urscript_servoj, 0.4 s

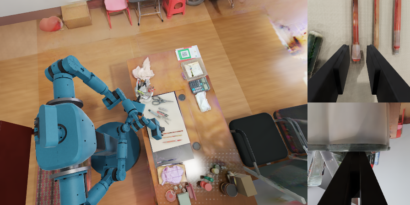R joints 120 -114 9 56 -18 -24 49, 390 277 96, 46 81 -37, -87 49 0, 0. L joints -113 -107 157 -78 -1 81 -68, 493 -36 26, 34 -26 -90, -9 -96 25, 20. Camera 391 -194 1362, 8 30 -95, 97 -24 0
servoj([2.0965, -1.9841, 0.1500, 0.9851, -0.3204, -0.4212, 0.8552]) # right
rq_move(255) # right
servoj([-1.9742, -1.8733, 2.7440, -1.3579, -0.0235, 1.4075, -1.1822]) # left
rq_move(185) # left

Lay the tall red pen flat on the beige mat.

servoj([2.1231, -1.9392, 0.1238, 1.1347, -0.2411, -0.5389, 0.8206]) # right
servoj([-1.9949, -1.8888, 2.7114, -1.4595, -0.0337, 1.5388, -1.1551]) # left
rq_move(186) # left
